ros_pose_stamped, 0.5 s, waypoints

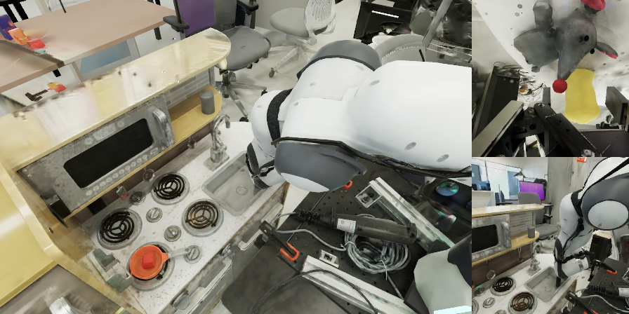R 581 -255 25, 30 -58 -76, 89 47 0, 60. Camera 204 388 755, 46 -47 -75, -71 -70 0
pose: {position: {x: 0.5808, y: -0.2554, z: 0.0247}, orientation: {x: 0.484, y: 0.803, z: -0.182, w: 0.297}}
gripper: {position: 0.0601}

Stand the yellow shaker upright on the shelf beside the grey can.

gripper: {position: 0.0062}
